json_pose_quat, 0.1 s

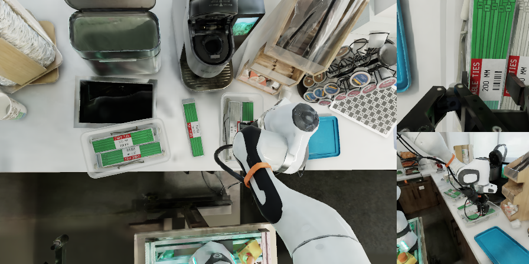R 508 -124 53, 0 1 -100, 3 100 1, 52. Camera 447 205 891, 6 -16 -98, -2 -99 16
{"arm": {"position": [0.508, -0.124, 0.053], "rotation": [0.002, 0.015, 1.000, 0.003], "gripper": 0.052}}

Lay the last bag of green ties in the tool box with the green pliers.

{"arm": {"position": [0.508, -0.125, 0.053], "rotation": [-0.003, 0.013, 1.000, 0.002], "gripper": 0.053}}
